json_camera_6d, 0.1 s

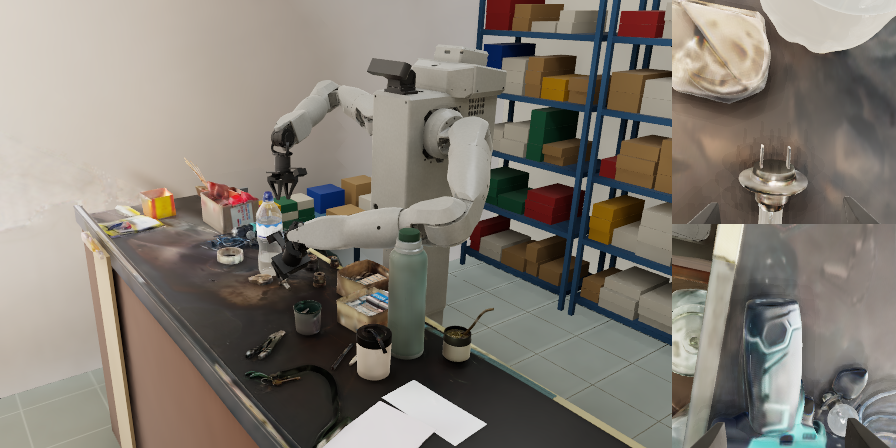R -190 -99 2216, 1 99 11, -68 9 -73, 50. L -154 154 1895, -26 57 78, 76 -38 53, 49. Camera 844, 0 -94 -34
{"right": {"position": [-0.190, -0.099, 2.216], "rotation": [0.735, 0.070, -0.674, -0.678, 0.087, -0.730], "gripper": 0.050}, "left": {"position": [-0.154, 0.154, 1.895], "rotation": [-0.600, -0.726, 0.337, 0.757, -0.379, 0.532], "gripper": 0.049}}

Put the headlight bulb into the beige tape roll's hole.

{"right": {"position": [-0.190, -0.099, 2.216], "rotation": [0.735, 0.071, -0.675, -0.678, 0.087, -0.730], "gripper": 0.050}, "left": {"position": [-0.160, 0.163, 1.908], "rotation": [-0.601, -0.724, 0.337, 0.755, -0.376, 0.538], "gripper": 0.050}}
